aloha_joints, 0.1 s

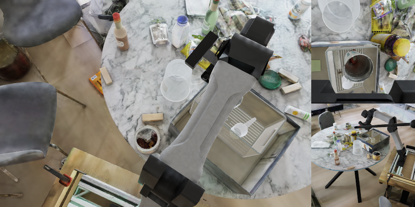R joints -10 121 132 -80 -1 -80, 452 -118 215, 35 -4 -94, 88 -32 34, 37. Camera 143 -5 749, 32 14 -94, 39 -92 0
[-0.171, 2.118, 2.301, -1.399, -0.019, -1.403, 0.50]

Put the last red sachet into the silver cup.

[-0.171, 2.120, 2.303, -1.392, -0.019, -1.403, 0.52]
